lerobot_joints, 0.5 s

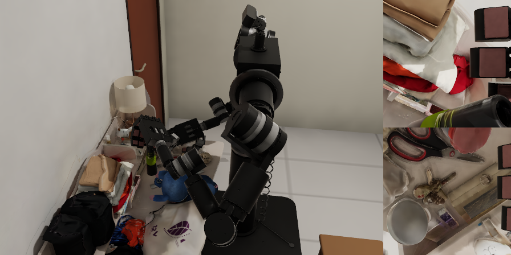R joints 103 -89 -134 -89 -22 12 -8, 373 -29 150, 19 61 -77, 98 -13 14, 60, tips -26 91 162, -26 153 179, -28 174 154, -25 195 127. L joints 52 45 124 118 85 20 56, 453 235 367, -15 -78 -61, -95 27 -11, 25, tips -21 -99 156, -29 -138 154, -41 -139 116, -40 -158 90. Camera 78 1552 1392, 11 -82 -56, -99 -14 0
{"right_j1.pos": 103.0, "right_j2.pos": -89.5, "right_j3.pos": -134.3, "right_j4.pos": -88.6, "right_j5.pos": -22.4, "right_j6.pos": 11.5, "right_j7.pos": -7.7, "right_grip.pos": 51, "right_thumb_x.pos": -26.0, "right_thumb_y.pos": 91.1, "right_thumb_z.pos": 161.5, "right_index_x.pos": -25.7, "right_index_y.pos": 152.7, "right_index_z.pos": 179.0, "right_middle_x.pos": -28.4, "right_middle_y.pos": 174.0, "right_middle_z.pos": 153.8, "right_ring_x.pos": -25.1, "right_ring_y.pos": 194.7, "right_ring_z.pos": 127.5, "left_j1.pos": 51.8, "left_j2.pos": 44.7, "left_j3.pos": 124.1, "left_j4.pos": 118.4, "left_j5.pos": 84.6, "left_j6.pos": 20.3, "left_j7.pos": 55.8, "left_grip.pos": 20, "left_thumb_x.pos": -20.9, "left_thumb_y.pos": -99.2, "left_thumb_z.pos": 155.7, "left_index_x.pos": -28.9, "left_index_y.pos": -138.1, "left_index_z.pos": 154.4, "left_middle_x.pos": -41.4, "left_middle_y.pos": -139.3, "left_middle_z.pos": 115.8, "left_ring_x.pos": -40.1, "left_ring_y.pos": -158.0, "left_ring_z.pos": 90.3}

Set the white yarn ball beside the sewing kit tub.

{"right_j1.pos": 119.6, "right_j2.pos": -96.9, "right_j3.pos": -124.2, "right_j4.pos": -73.0, "right_j5.pos": -10.9, "right_j6.pos": 11.4, "right_j7.pos": 8.5, "right_grip.pos": 51, "right_thumb_x.pos": -25.8, "right_thumb_y.pos": 91.3, "right_thumb_z.pos": 161.3, "right_index_x.pos": -25.7, "right_index_y.pos": 152.8, "right_index_z.pos": 179.1, "right_middle_x.pos": -27.9, "right_middle_y.pos": 174.7, "right_middle_z.pos": 154.3, "right_ring_x.pos": -24.8, "right_ring_y.pos": 195.0, "right_ring_z.pos": 127.7, "left_j1.pos": 51.8, "left_j2.pos": 44.7, "left_j3.pos": 124.1, "left_j4.pos": 118.4, "left_j5.pos": 84.6, "left_j6.pos": 20.3, "left_j7.pos": 55.8, "left_grip.pos": 19, "left_thumb_x.pos": -20.7, "left_thumb_y.pos": -99.2, "left_thumb_z.pos": 155.9, "left_index_x.pos": -28.8, "left_index_y.pos": -138.6, "left_index_z.pos": 154.8, "left_middle_x.pos": -41.6, "left_middle_y.pos": -138.7, "left_middle_z.pos": 115.4, "left_ring_x.pos": -40.2, "left_ring_y.pos": -157.7, "left_ring_z.pos": 90.1}
